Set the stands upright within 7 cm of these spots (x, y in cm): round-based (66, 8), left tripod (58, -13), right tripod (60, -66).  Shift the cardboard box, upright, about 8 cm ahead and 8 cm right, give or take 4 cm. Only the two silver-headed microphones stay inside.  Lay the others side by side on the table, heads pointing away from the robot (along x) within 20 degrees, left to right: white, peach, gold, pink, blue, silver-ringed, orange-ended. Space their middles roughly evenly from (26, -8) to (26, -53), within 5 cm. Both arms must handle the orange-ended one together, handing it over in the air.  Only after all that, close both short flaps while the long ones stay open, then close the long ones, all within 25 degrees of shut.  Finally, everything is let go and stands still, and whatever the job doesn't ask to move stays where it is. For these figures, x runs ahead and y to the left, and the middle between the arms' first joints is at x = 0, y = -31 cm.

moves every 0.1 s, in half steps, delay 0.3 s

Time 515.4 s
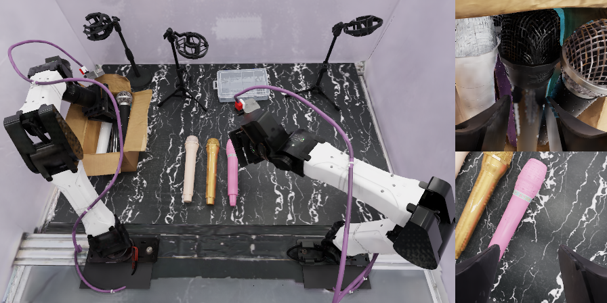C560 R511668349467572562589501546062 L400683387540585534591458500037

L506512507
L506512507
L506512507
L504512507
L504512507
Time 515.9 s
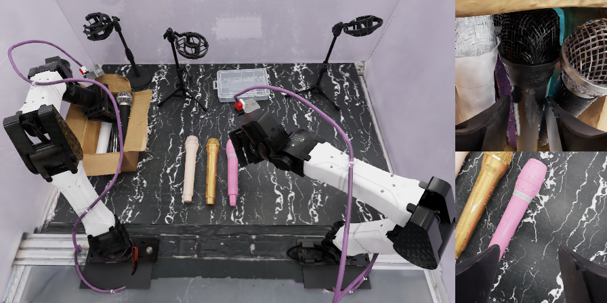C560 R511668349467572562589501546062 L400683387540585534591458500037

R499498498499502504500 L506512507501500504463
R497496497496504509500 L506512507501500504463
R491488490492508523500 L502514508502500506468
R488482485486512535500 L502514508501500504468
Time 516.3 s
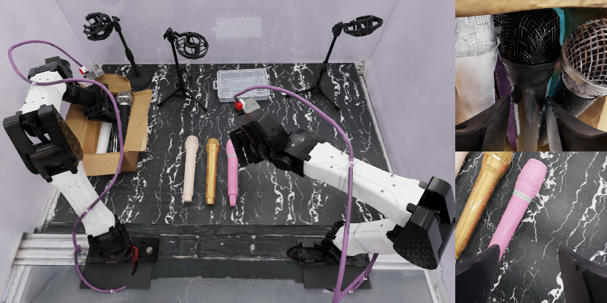C560 R511668349467572562589501546062 L401683388540585534590457501033

R482476478482514548500 L500512506501500504468
R478470473479514555500 L500510506
R476472471478514559500 L488494501509494504490
R471474470476514560500 L478478495518486504490
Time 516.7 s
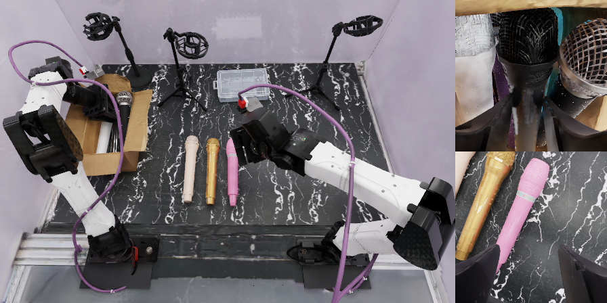C560 R510666348464571561591512540062 L401683388540585535591457501033

R470476471476514560500 L464458491525480502490
R467474469477514562500 L457438486529478501490
R468472471479514561500 L447416489525480500490
R468470473480514559500 L444398492521482501490
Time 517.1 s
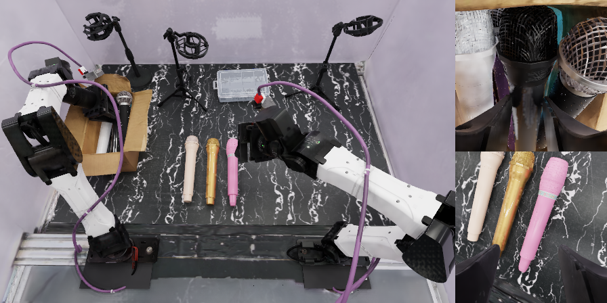C560 R509663345453567558588537529062 L400683387538584540591458501033

R472472480486510549500 L458410497515488500490
R475472482486508547500 L467400500512494497490
R477474483487508545500 L472396497507498496490
R479474483486508543500 L474398495505500495490
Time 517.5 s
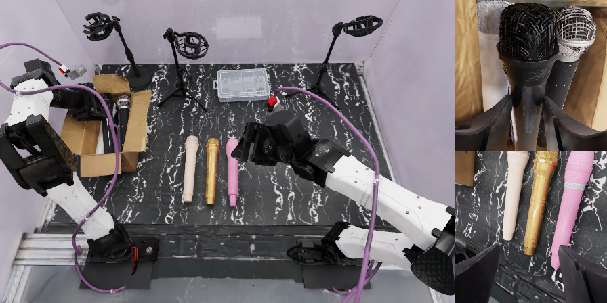C560 R506660342444560557579559516062 L392674386532580551591459506033

R479474483490508540500 L473416493
R481474484491506536500 L484446486494504491490
R482478486492504533500 L489462482491504490490
R484482486493502529500 L491468482494504491490
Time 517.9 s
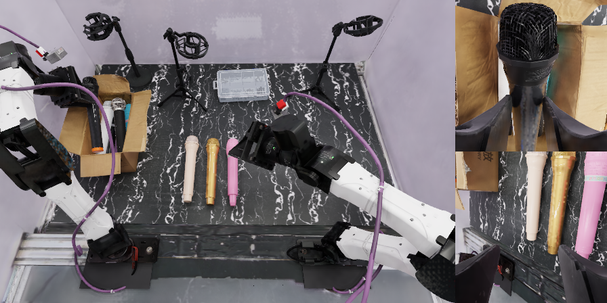C560 R504658340438554557569572507062 L386658388529577557592461505033

R484484486496500524500 L493468483496502493490
R486488485497498519500 L494470485497502495490
R488486487499498519500 L495474489498502494490
R491490488498498517500 L496476491498502494490
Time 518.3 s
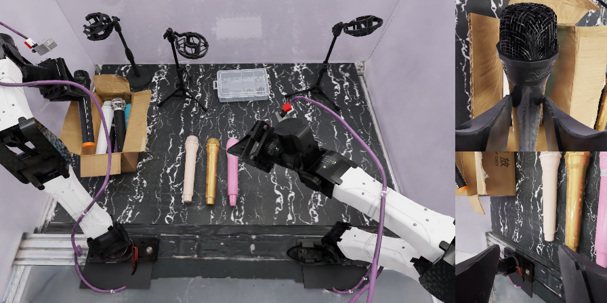C560 R503657340435549558561580500062 L384653388531578555591460506033

R490490486498496517500 L495478489498502494490
R490490486500496516500 L494478491
R490492486500496515500 L496480491
R491492488501494510500 L497486490498502494490
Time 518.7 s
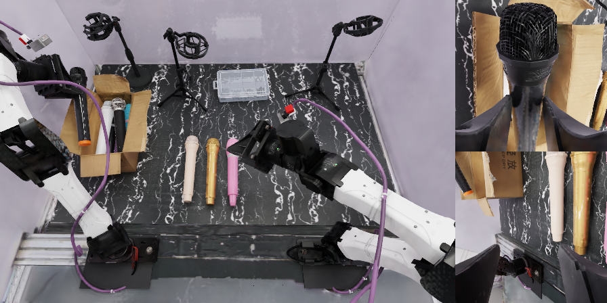C560 R503656340434547559556583497062 L383650387531578554591460506033

R491492488503494510500 L499492490498502494490
R491494488502494508500 L502494491
R491494490504494507500 L500494494
R493496489503494505500 L500494494
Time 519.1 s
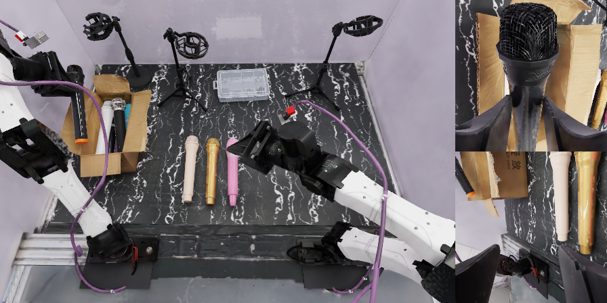C560 R502655339433546559554584496062 L382648387531578554591459506033

R494496491503494503500 L499494496
R496496493 L499496498
R497498495
hold
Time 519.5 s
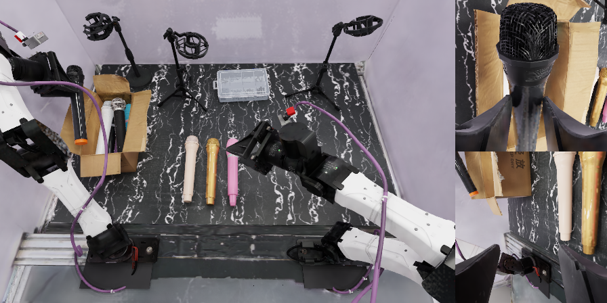C560 R502655339431543558551586497062 L382648386533578553591458506033

hold
hold
R502504501
R502504501
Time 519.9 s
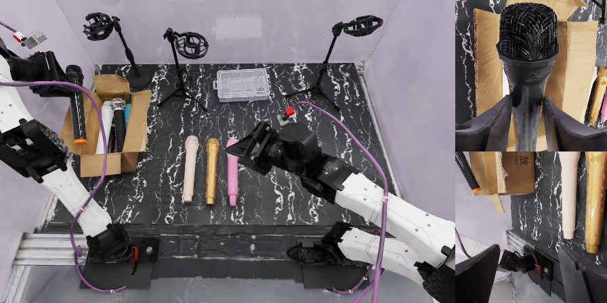C560 R501654338430542557550586499062 L382648386534578553590457506033

R502504501
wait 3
R495502503 L514502496499502498490
R489502507500498500500 L527502491499502496490
R476502512501494502500 L556504483497504490490
R465500517501488504500 L578496475501504487490
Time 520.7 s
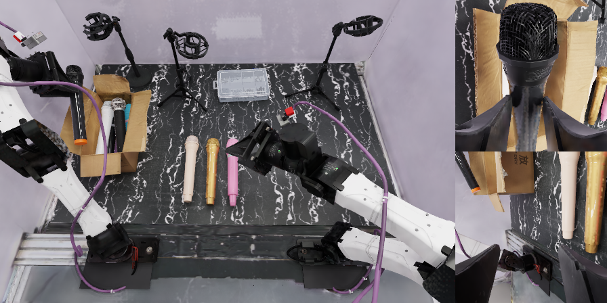C560 R501654338430542557551586499062 L382648386534578553590457506033

R460498521503488503500 L587476477508504490490
R457486524506486507500 L593464478512504489490
R455472526509486510500 L592466480512502489490
R450462530511484512500 L596482479506502484490
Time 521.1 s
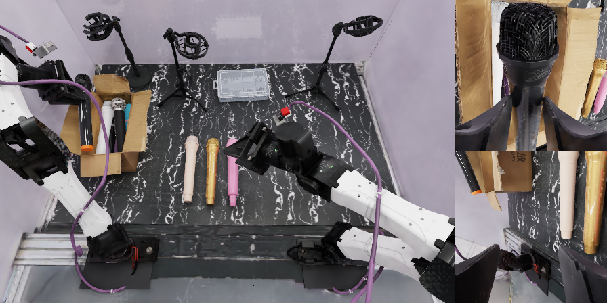C560 R498658339428545554552585499062 L390653382540579547587451507033

R461460525511488512500 L571488486505500488490
R461462525511488510500 L571490487505500486490
R462466527509488510500 L573490485505500486490
R455468533509488510500 L589492477502500483490
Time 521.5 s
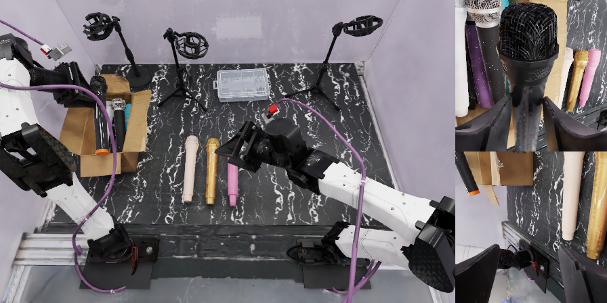C560 R492659341424543549551586504062 L404651378547576546584446504033

R464472528508490508500 L572486481505502486490
R468472527508492508500 L576486482504502484490
R468468527509490510500 L575490480504500484490
R461466531509490510500 L588502473501500481490
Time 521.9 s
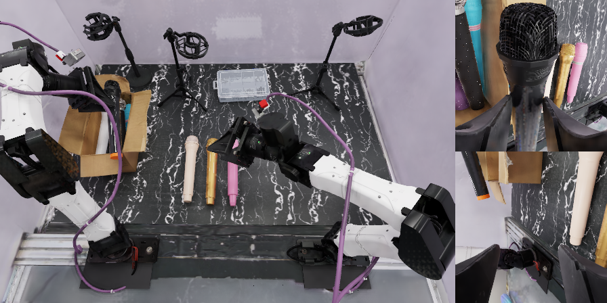C560 R487658343421541545550586508062 L414652375552573544580441504033

R464472530508490508500 L602502471501502479490
R472474526506492509500 L601498474504504476490
R479472522506494509500 L597498476504502476490
R485472521506496509500 L567496487504500482490
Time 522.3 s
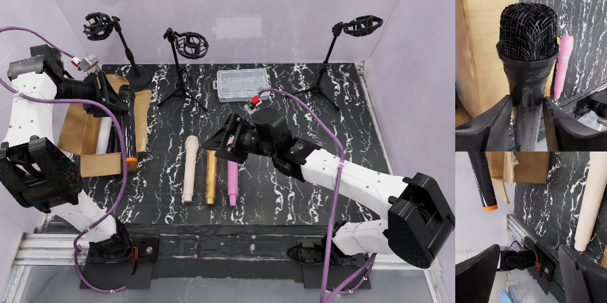C560 R483658345418540541548587511062 L426654371558570541576435504033

R489474520506498507500 L569498486503500481490
R492476519505500505500 L573500487503500481490
R492476519505502505500 L587508477502502477490
R492476519503502505500 L572500481503502481490
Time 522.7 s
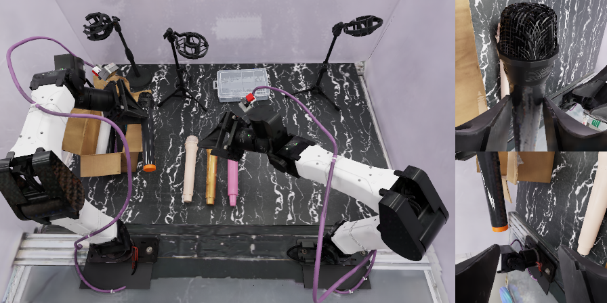C560 R481657345416538539546588514062 L438655368565566539570429503033

R494478518503502505500 L563494488506500482490
R496480518 L552492493506498484490
R499488511 L553498488504500484490
R499496504 L552498486504502484490
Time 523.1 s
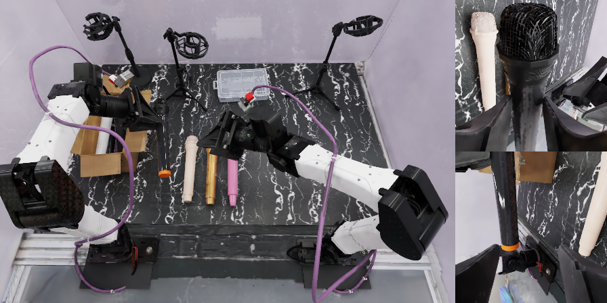C560 R481656346416537539545588515062 L448657364571561535564424504033

L543494491505500486490
L533494493505500488490
L523492494506498492490
L521492494506500492490
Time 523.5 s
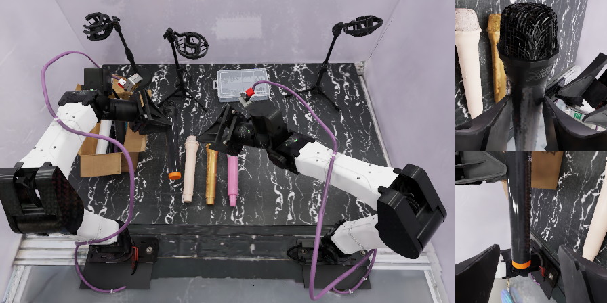C560 R481654348416535540544588515062 L455659363574558535560420505033

L521494492504500493490
L524494490504500493490
L526496487504502493490
L524496488504500493490
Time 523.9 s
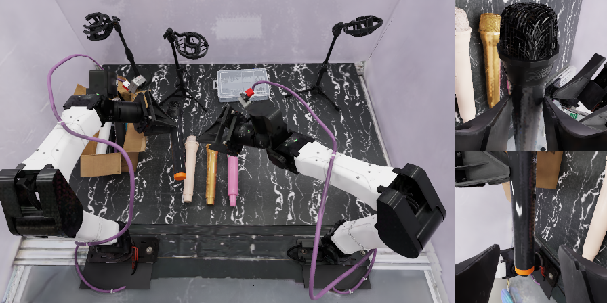C560 R481655348416535540544588515062 L457659363575556535558419505033

L516494492507500494490
L511494495507500494490
L509492496507500496490
L507492494505500497490
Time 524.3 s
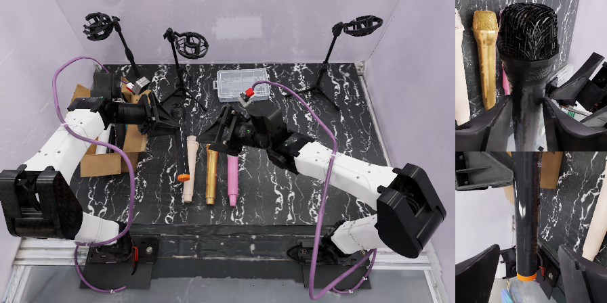C560 R481655348416535540544588515062 L460660362576555534557418505033

L506494492505500497490
L506494492
L507494494
L505494497
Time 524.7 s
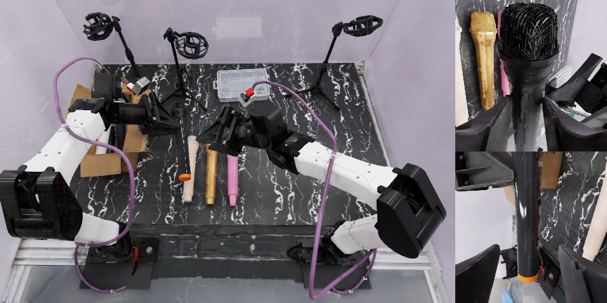C560 R481655348416535540544588515062 L460659362576554535556418505033

L502498501
hold
hold
hold
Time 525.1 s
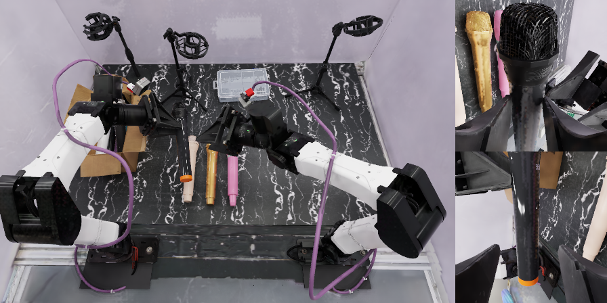C560 R481655348416535540544588515062 L461658361577552536555417503033

hold
R491502498
R485506498
R464514495504500499500
R447522495506502498500
R431528489506502498500
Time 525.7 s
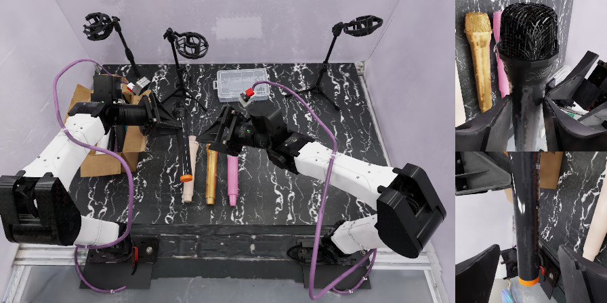C560 R480654348415535540544589515062 L461658361577552536555417503033

R428526492508504498500
R436520500508508500500
R446514506509508502500
R462508506507508502500
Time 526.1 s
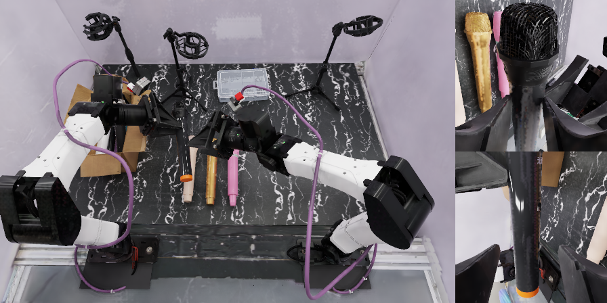C560 R472659345415536538545588517062 L461658361577552536555417503033

R475504507505508503500
R485498506503506503500
R491496504502506501500
R492498502502504501460
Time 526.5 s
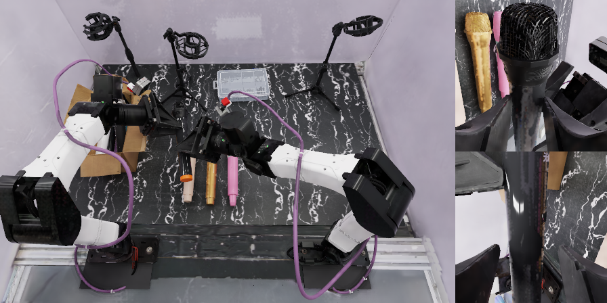C560 R465662345416536540546587518062 L461658361577552536555417503033

R494502500502504499460
R496504499502502499460
R496502499502502499468
R496502499502502499468
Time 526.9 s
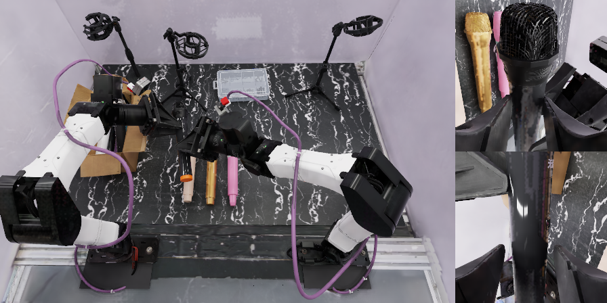C560 R464661346416535541545588518033 L461658361577552536555417503033

R496502499502502499468
R498502499
hold
L501500498498500499530
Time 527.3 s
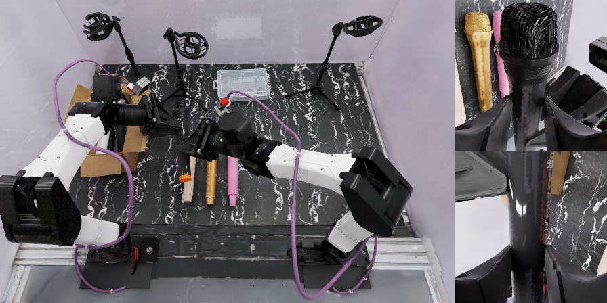C560 R464661346416535542545588517033 L461658361577552536555417502033

L501500498498500499530
L501500498498500499529
hold
R503494503
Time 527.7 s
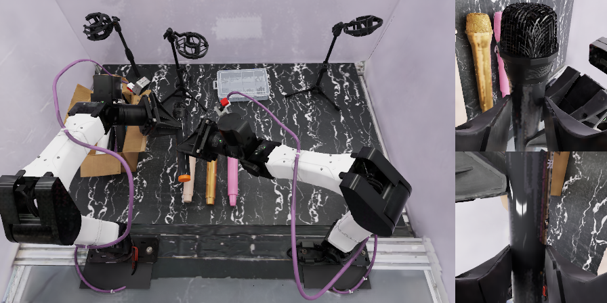C560 R464662346417535543546587517033 L461658361577552536555417502059

R503494503
R502494501
R503494503 L487492497
R502496501 L476482496
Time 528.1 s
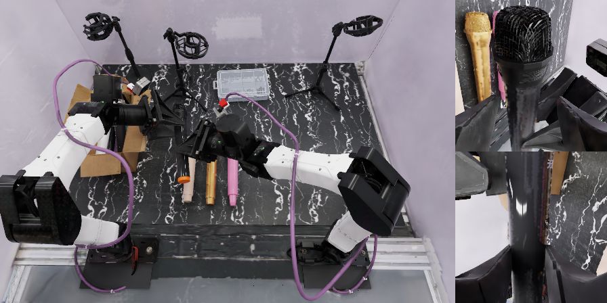C560 R463662346417535543546587518033 L461658361578552536555416503062

R507496502 L451468496502500506500
R510498499499500498490 L430450500504500509500
R512500499 L435446503509502510500
R536510495501502487490 L432456501509504518488
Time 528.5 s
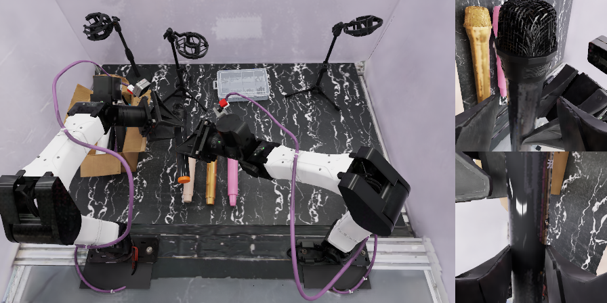C560 R463662346417535543546587518033 L459659359578553534555416506062

R563518494499504480490 L431470497505506526488
R589528493498506469490 L433484505505504534490
R608536492497508464490 L433496513506502540500
R614546493496510460490 L441510511505500544500
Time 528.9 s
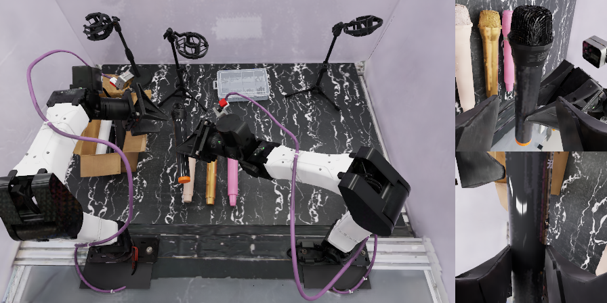C560 R465663345417536543547586519033 L449652361575556536559419505051

R586550490495508464490 L453510508505500536500
R588558487492508463490 L450510515506498538500
R594562488491508459490 L445508519506498540500
R610564487493508456490 L439506528507496544500
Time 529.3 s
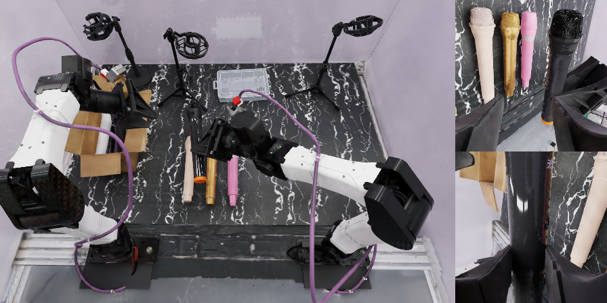C560 R478663346423544547558579519033 L443652363567566535569428504051

R594552490492508463490 L448504524508496537500
R596550487494508462490 L446506522508496537500
R597556485492508461490 L444506521506498540500
R613562483490510455490 L439504528508498546500
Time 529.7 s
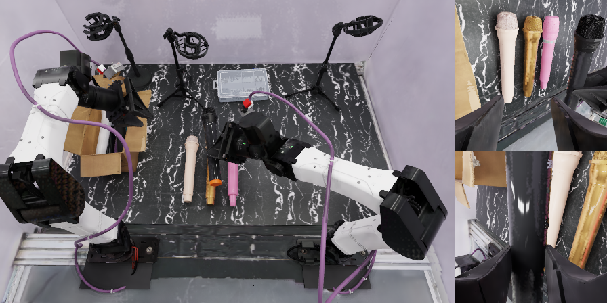C560 R489667346432555549569571517033 L438654365557574536578438503051

R597554485492510463490 L448502524508498539500
R599554482492508461490 L448502522508498539500
R602558479491508459490 L444502523509498541500
R615564480490510455490 L439502528508498546500
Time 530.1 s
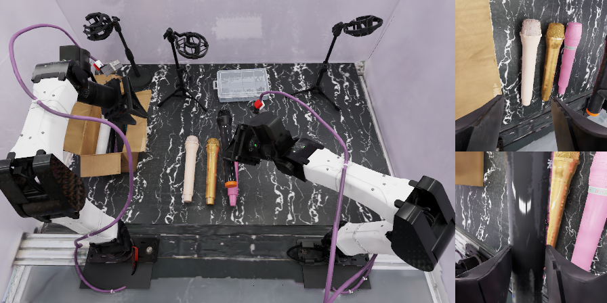C560 R499670346441563551578561514033 L432656368546581537586450504051

R598554480490508463490 L449498526508498539500
R600554478490508461490 L449498526508498539500
R604554477489508459490 L445496527509498541500
R616558476490510455490 L440496532510498545500
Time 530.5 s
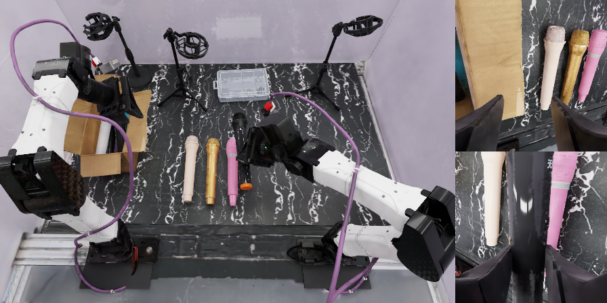C560 R511675346452570553586550512033 L427658370534586537592462504051

R599552476490508461490 L448494530510500539500
R601552474490508461490 L446494531511498541500
R605552474489508459490 L441492536511498543500
R617558473488510456490 L436490542515498548500
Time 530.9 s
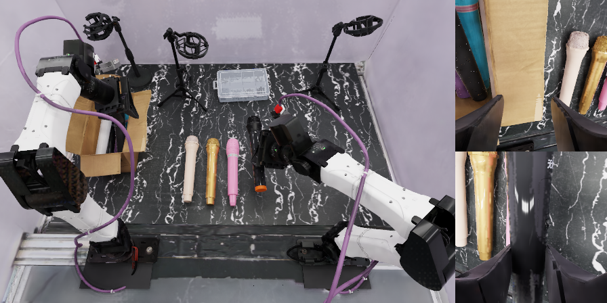C560 R522678345464576555592537509033 L422660372521590537597475505051

R601548474490510461490 L445486541515498540500
R600548472490508461490 L441486544516498543500
R604548471489508459490 L436486546516498545500
R612550470489510457490 L432486549515498550500
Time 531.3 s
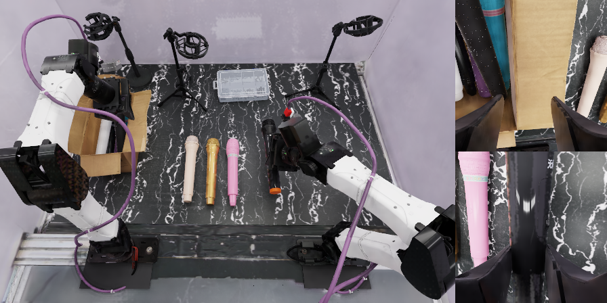C560 R533682345476580556597525506033 L417663373509593536599489504051

R602546471487510460490 L426490550516498554500
R585540469487508466490 L424492551516496554500
R565534471487506473490 L429492546515496548500
R550528470489504480490 L435498538513496540500
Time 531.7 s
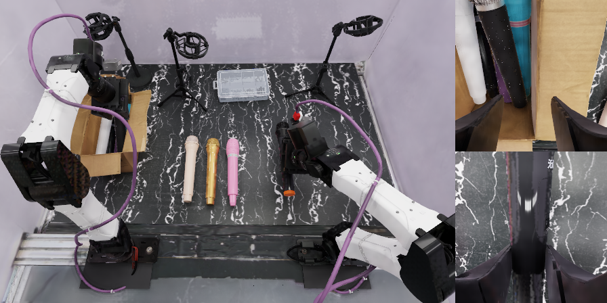C560 R545686345489582557599511503033 L411665377495593537600504503051

R539524469488504485490 L442506530509496535500
R531522469488504487490 L448506524508496531500
R530522471489506488490 L452502523509496527500
R528522472487506489490 L456498522509496525500
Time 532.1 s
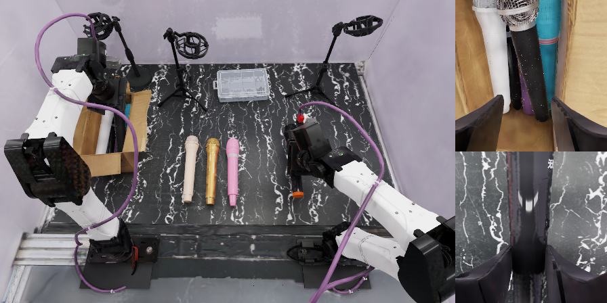C560 R549688345494582557600505503033 L405666381481589541598519503051

R527522470487506489490 L460494521508496521500
R524520473489504490490 L464496520508498521500
R519516478492504492490 L463500516507496519500
R511508487495502495490 L462500514507496519500
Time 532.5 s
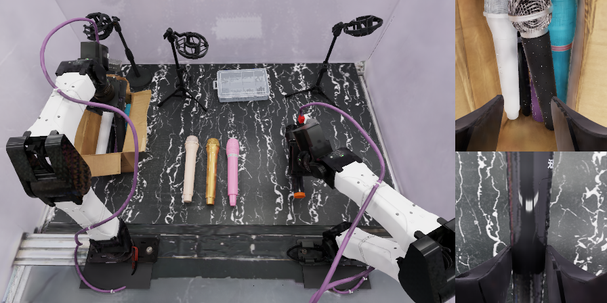C560 R550688344496583556600503502033 L403668382476588541597525503051

R505502497 L464496514508496516500
L467490515508496514500
R497498503 L468486513508494514500
R497498503 L470484512507494513500
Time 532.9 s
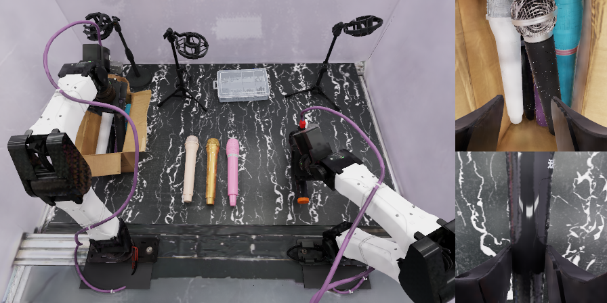C560 R553690341500585552600499501033 L402670382474587541596527502051

R495498503 L470484512507494513500
R495498503 L470484512507494513500
R497498503 L474486511507494513500
R497498503 L482488509504496509500
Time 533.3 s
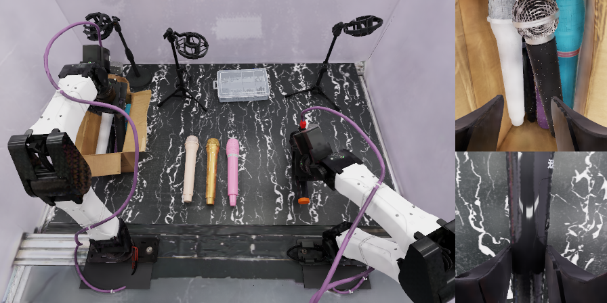C560 R553690341501585552600499500033 L401670383474587542596528502051

R497498503 L491492504503498505500
R497498503 L497494503
R497498503 L501496502
R497498503
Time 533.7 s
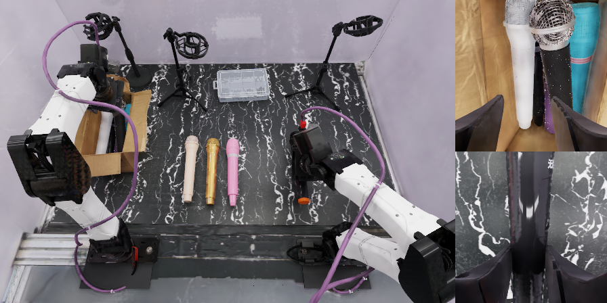C560 R553690341501585552600499500033 L398669384468584543594533505051

R497498503
R497498503
R499498504
R499498504
R499498502
R497498503
R497498503
R497498503
R497498503
R499498502
R499496502
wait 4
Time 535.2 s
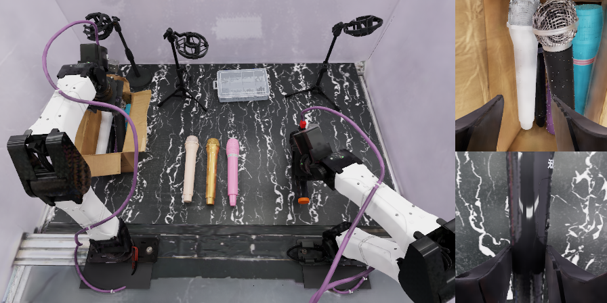C560 R553690341501585552600499500033 L397669384468584544594533505051

hold
hold
R500508500 L497506495500500500489
R500514500 L494512491500500500489
R500530500 L486534485500500500491
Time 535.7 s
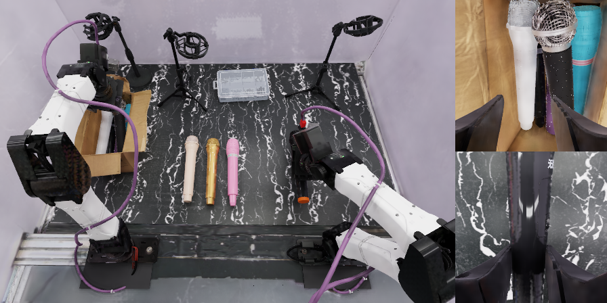C560 R553690341500585553600499500033 L398668384468584544594533505051

R499548498 L478554481
R502562493 L472576480
R503566489 L471572491
R502550493 L478548502507502502500
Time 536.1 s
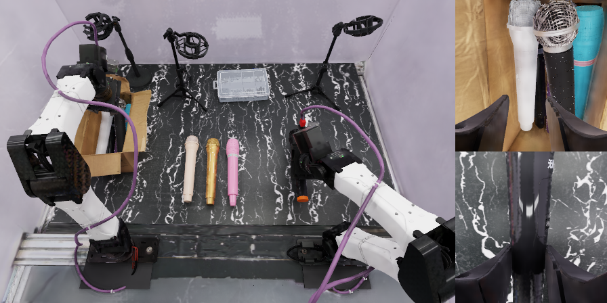C560 R552691343500584554600500500033 L396672383468585542594532506040

R501538498 L482538509509502504500
R501532498 L486534508509502502500
R504532493499498498490 L486540504505504503500
R505530488 L485540498
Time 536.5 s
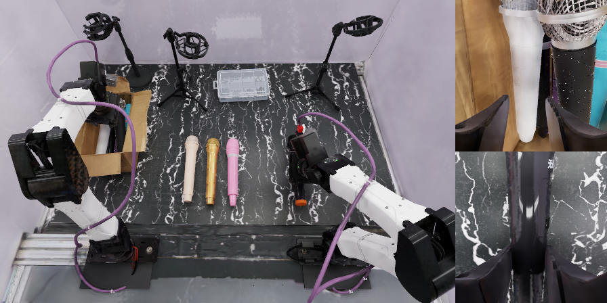C560 R552698342500585553600500500033 L392681381468585541594533507040

R507526488 L487536499
R507522488 L491536498
R507522488 L493538496
R509524485 L493540496
